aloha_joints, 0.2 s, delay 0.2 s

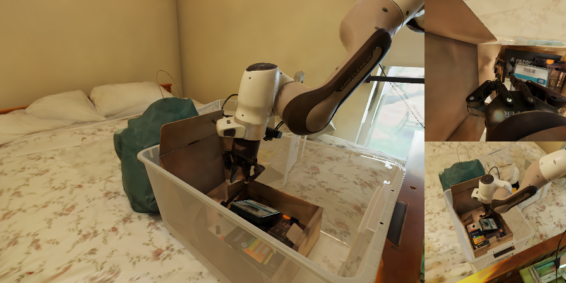R joints 1 29 37 -114 -33 141 -38, 512 376 57, 14 3 -99, -98 -15 -14, 33. Camera 168 783 441, 68 -60 -42, -66 -75 -1
[0.023, 0.499, 0.651, -1.994, -0.583, 2.459, -0.666, 0.38]

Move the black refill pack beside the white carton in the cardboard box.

[0.175, 0.471, 0.469, -2.100, -0.874, 2.683, -0.361, 0.37]
